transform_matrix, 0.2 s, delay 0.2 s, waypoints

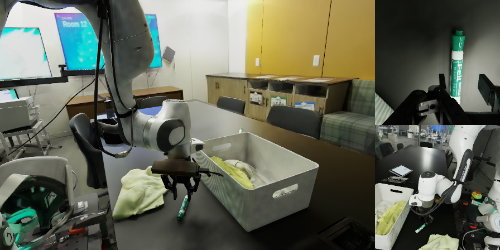R 471 148 57, 0 1 -100, -80 60 1, 46. Camera 271 -438 517, 36 88 -30, 92 -39 -6
matrix: -0.597 -0.802 -0.005 0.471 -0.803 0.597 0.006 0.148 -0.002 0.007 -1.000 0.057; gripper: 0.046

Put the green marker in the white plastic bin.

matrix: -0.611 -0.792 -0.004 0.471 -0.792 0.611 0.005 0.148 -0.001 0.006 -1.000 0.018
